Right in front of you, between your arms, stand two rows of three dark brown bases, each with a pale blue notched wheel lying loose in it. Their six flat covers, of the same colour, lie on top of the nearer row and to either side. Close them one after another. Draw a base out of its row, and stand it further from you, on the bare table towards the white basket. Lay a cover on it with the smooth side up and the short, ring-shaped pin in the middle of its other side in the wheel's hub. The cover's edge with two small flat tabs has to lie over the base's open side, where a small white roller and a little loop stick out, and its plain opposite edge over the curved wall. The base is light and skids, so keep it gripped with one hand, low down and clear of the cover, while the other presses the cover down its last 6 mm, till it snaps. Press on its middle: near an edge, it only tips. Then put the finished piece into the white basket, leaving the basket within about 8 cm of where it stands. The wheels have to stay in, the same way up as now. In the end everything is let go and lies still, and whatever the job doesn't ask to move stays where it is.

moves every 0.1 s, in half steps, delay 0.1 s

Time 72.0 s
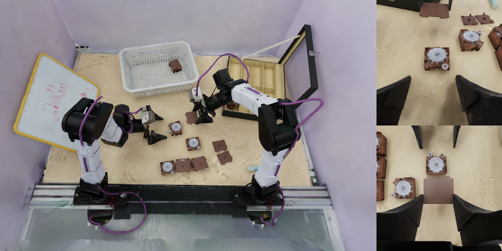C562 R519721374420559489485498599056 L489736368597518518518502402087

R500500496
hold
hold
hold
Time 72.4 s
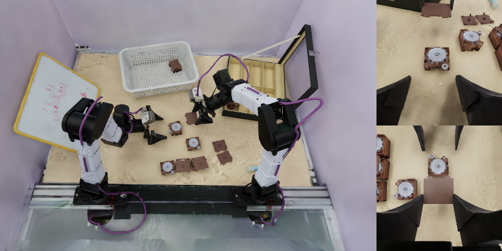C562 R519721373419557488484498599056 L489736368597518518518502402087

hold
R490504497 L504502500
R480504496 L506504501
R456508494502500502490 L514506501
R434512494506500505490 L522508504
R412516492506498505490 L525506506
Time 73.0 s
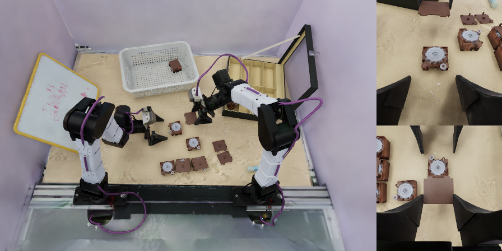C562 R516721373418557488484498599056 L490738366597519517518500402087

R406518497508500505490 L527504513
R423522507506502503490 L526498519
R443530511504506498490 L526492525506498499500
R469534513503508494490 L522494522
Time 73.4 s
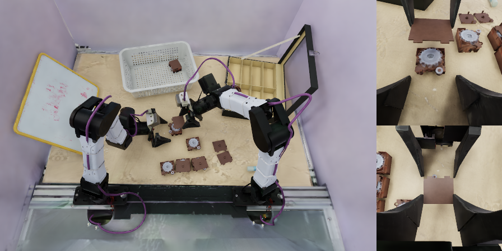C562 R503724370417554484480497598056 L494740366597519517517499401087

R483536514501508492490 L516494520
R491532511501506492490 L508496517
R495528510503506492490 L505494515
R495520510505504494490 L505494515
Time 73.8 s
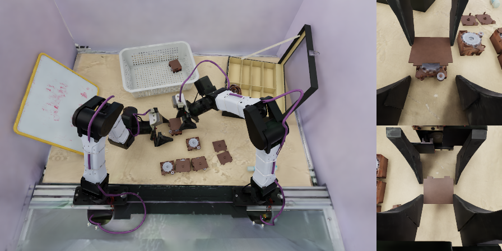C562 R502728370418555484481501598056 L495740367597519517517500401087

R495512512507504495490 L505494513
R495510510506504497490 L505494515
R495510510505504494490 L503494512
R495510510505504494490 L501496506
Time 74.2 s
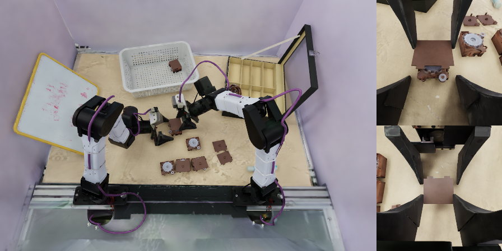C562 R502728370418555484481500598056 L496739368597519518518501402087

R495510508505504494490
R495508508504504496490
R495504506
R498504504
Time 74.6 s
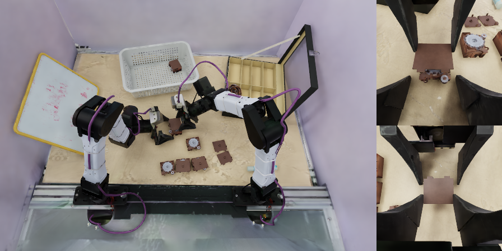C562 R501729371418556486483499598056 L496739368597519518518501402087

hold
hold
hold
hold
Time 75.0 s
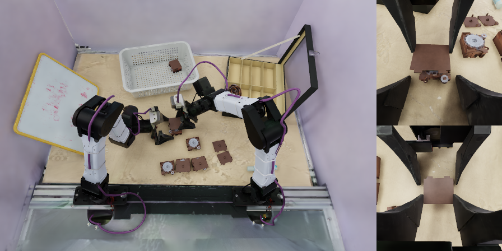C562 R501729371419557487483498599056 L496739368597519518518501402087

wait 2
R500506498
R502512496496500498490
R502518496
R503522494494498497490
R503522494494500497490
R502520496494500497490
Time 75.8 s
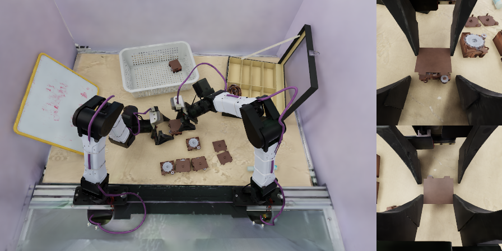C562 R502733371419558486483501599056 L496739368597519518518501402087

R502516496
R502514496496500498490
R502516496
R503516494494500497490
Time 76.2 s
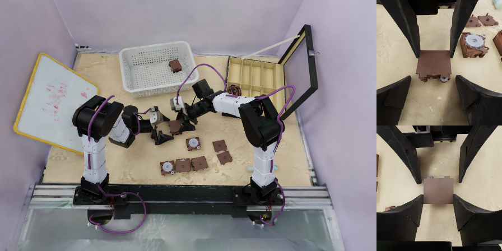C562 R502733371419557486483501599056 L496739368597519518518501402087

R505516494494500497490
R505516494494500495490
R505506494496500498523
R502496496498500498523
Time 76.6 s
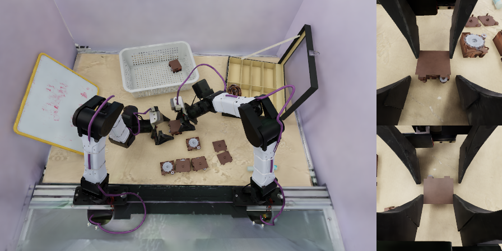C562 R501733371419557486483501599056 L496739368597519518518501402087

R500488498502500500522 L500498500500500500460
R496478498504500502500 L500498500500500500460
R490460501510500505500 L500498500500500500460
R483440504515500508500 L500498500500500500460
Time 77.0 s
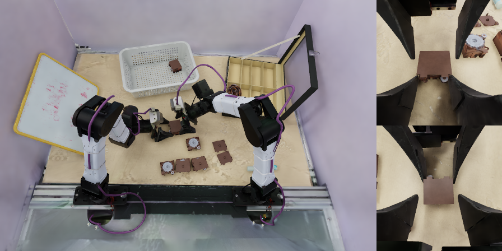C562 R501734370419557485483501599078 L496739368597518518518501402057

R481430508519502510500 L500498500500500500460
R483426512521502510500 L500498500500500500460
R489442511517502510500
R495460510512502505500
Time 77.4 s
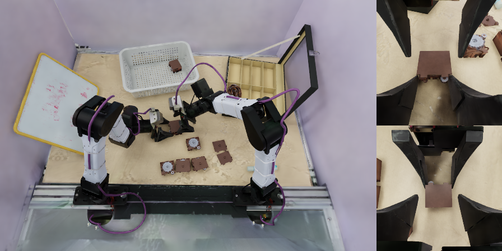C562 R499727370418556489483495598078 L496739368597518518518501402057

R497472508508502503460
R499474506506502503460
R500490504502502500460
R500504502500500500461
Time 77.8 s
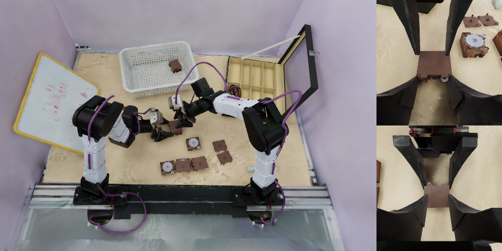C562 R499727371418556489484494598035 L496739368597518518518501402057

R502522498496500498465
R504540496491500493483
R505552494489500493500
R507556493487500491500
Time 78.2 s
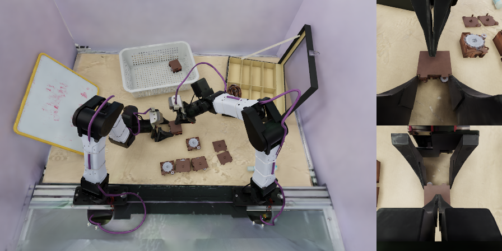C562 R499730370418557488484497599000 L496739368597519518518501402057

R521558486488504483500
R540570478485508472500
R564602462476510457500
R586630446469512445500
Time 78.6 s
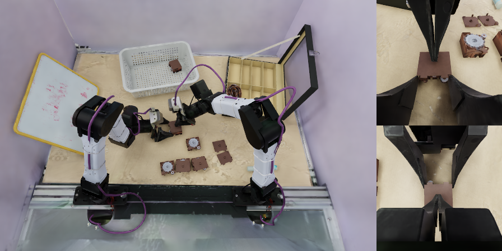C562 R499733370419558488484498599000 L496739368597519518518501402057

R603648428462512434500
R627672410455514421500
R653694390449514407500
R679712373442516394500
R683708369442514392500
R690710364440514388500
R683704369442514392500
R675698376446514396500
R640668401454514415500
R608638426462512434500
R577604447473510451500
R547568468481506470500
R522534484489502485500
R498498498498498502500
hold
R502504496
R502506496
R502506496
R502506496
R502504496
R502506496
R502506496
R500492498
R498478500498498502500
R506474501
R516468502
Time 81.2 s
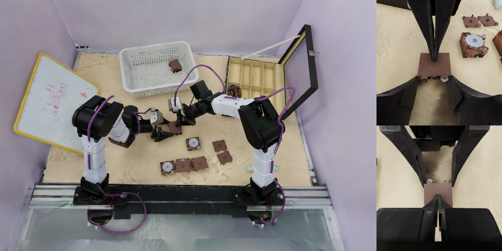C562 R499732370419558488484498599000 L496739368597519518518500402057

R542454500500498498500 L500492500506500499490
R569440497500498496500 L500484500508500497490
R602424484505498488540 L500454504510502497490
R623416470508498483540 L499430508510502497490
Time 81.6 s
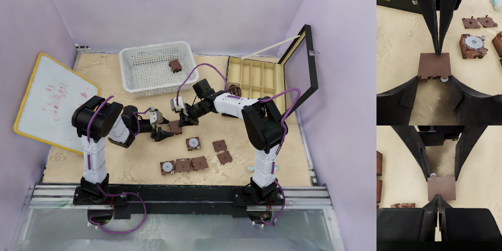C562 R505730369421560487484500599003 L496738368597517518519501402057

R614432439511496469540 L500394518506504501490
R601460411512496457538 L502376522498506504490
R554502397511496449534 L502378546489508509490
R518530399513498447521 L500392564483508512490
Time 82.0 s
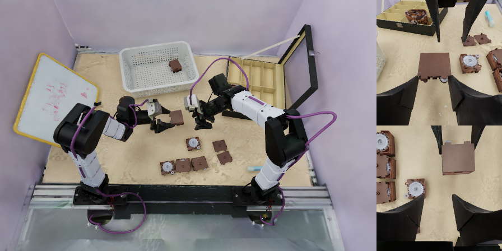C562 R519718364428569494485493599065 L498717372598512518517510402057

R489550425512502455500 L495440594480506516490
R483560452512508463500 L493482610478506518490
R491548493512514477500 L495516634483508514490
R496536516513514487500 L497540652485508513490
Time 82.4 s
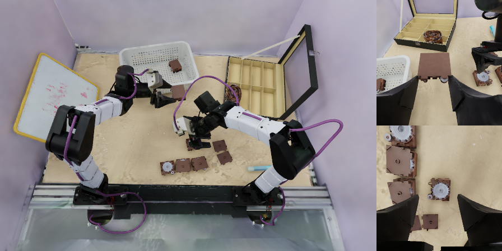C562 R516725348446584495478492597076 L499696392598513516514513402057

R500524522509512495500 L499546661491508511490
R502518518504508496500 L498540663495508508490
R501508512 L500552647495510508490
R501506508 L497572634489510507490
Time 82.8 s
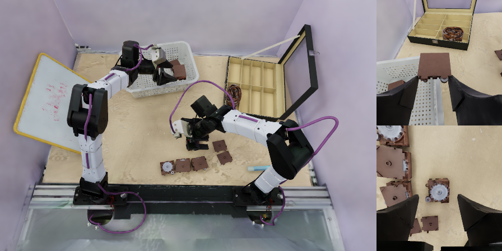C562 R516727350447585499482489598076 L501698420598516514512515402057

R501504506 L494618600479508508490
R501504506 L493652572471506509490
R502504504 L491672535469506509490
R502504504 L492668519473506507490
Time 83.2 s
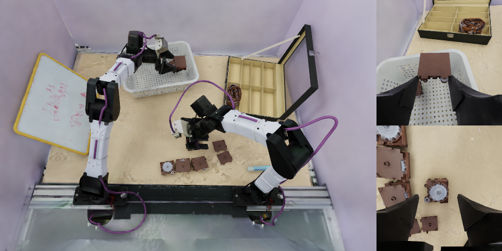C562 R517728350447585500483489598076 L501713436597519512510509401057

L492644503482504504490
L490620499490504501490
L490590499
L490578499
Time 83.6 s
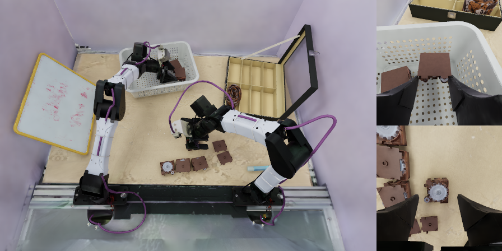C562 R517728350448585500483489598076 L501729437597522510510502400057

L490570495
L489566493
L489556491
L489548491
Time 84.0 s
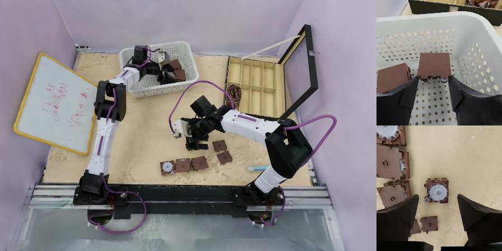C562 R517728350448585500483489598076 L501733438597522510510503401057

L489546491
L489546491496504502490
L489546489494504501490
L489544491494502501490
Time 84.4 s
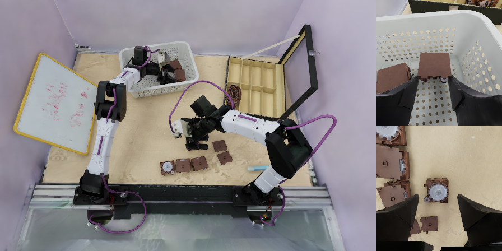C562 R517728350448585500483489598076 L501735438597521510509504400057

L493530491494502501490
L497512494
L501504494
L502504496
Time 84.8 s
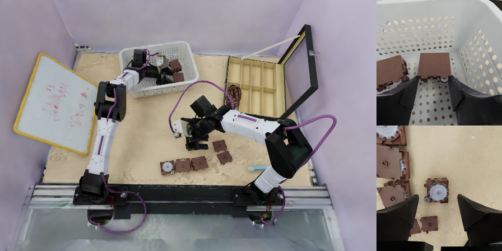C562 R517728350448585500483489598076 L500738437597521508508503400057

L500504496
L500504498
L502504498
hold
R498502500
R498506500500498500500
R498516500498498498500
R498526500494496495500
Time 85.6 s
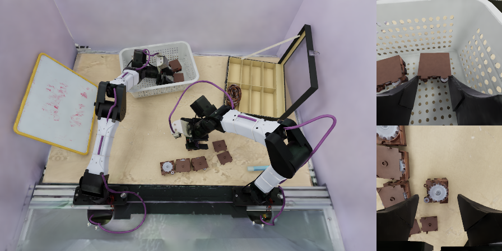C562 R516729350448585500483490598076 L500738437597521508507502400057

R498538500493496493500
R498542500493496493500
R498540500493496493500
R496536502494496495500
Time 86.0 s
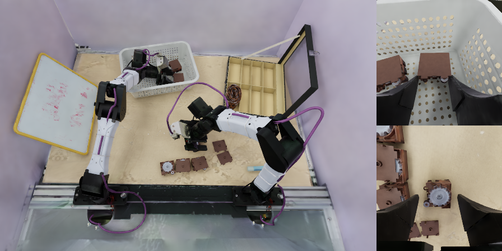C562 R517735350452588495482496598076 L500738437597521508507502400057

R496526502496498498500
R496518502498498498500
R498508502
hold
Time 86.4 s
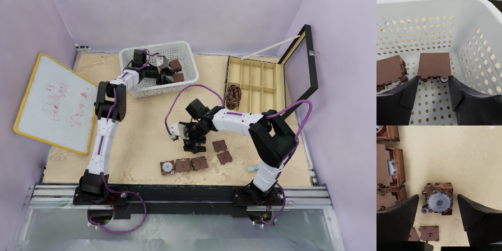C562 R516739350454588493482498598076 L500738437597521508507502400057

hold
hold
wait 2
R500500498500498500460
R500500498500498500460
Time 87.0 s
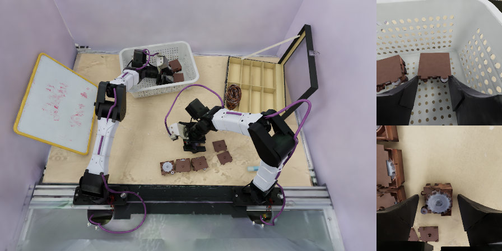C562 R516739351454588493482498598070 L500738437597521508508502400057

R500500498500498500460
R500500498500498500460
R500494498500498502460
R500486496502500502460
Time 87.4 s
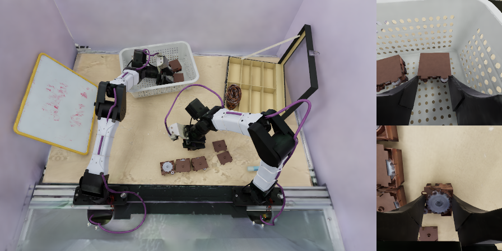C562 R516739351454588493481498598049 L500738437597521508508502400057

R500464500505500507490
R500444502511500511490
R497422508513508513490
R497410514515516515490
R494426520509534511490
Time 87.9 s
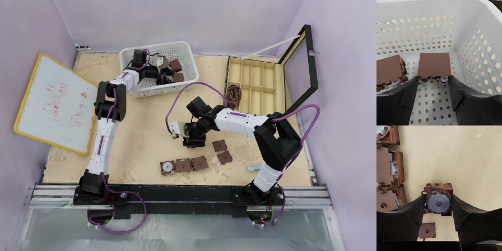C562 R515731352448586499482490598049 L500739437597521508508502400057

R491444529501552506490
R484468537494574501490
R476482544490588501490
R467492547488598501490
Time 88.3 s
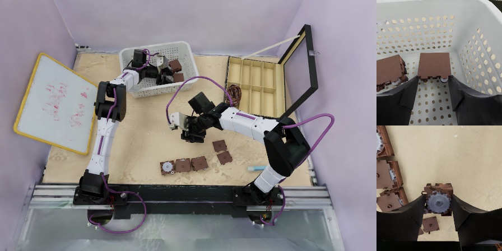C562 R514725356449585512508491599049 L500739437597521508508502400057

R463502549486604501490
R465508551488608501490
R467508553490610501490
R467510555494610503490
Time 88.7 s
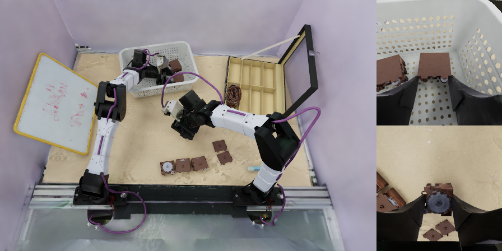C562 R510728361459588524546497589049 L500739437597521508508502400057

R468512557498610504490
R473520556500610504490
R475526554502608502490
R482530544504596502490
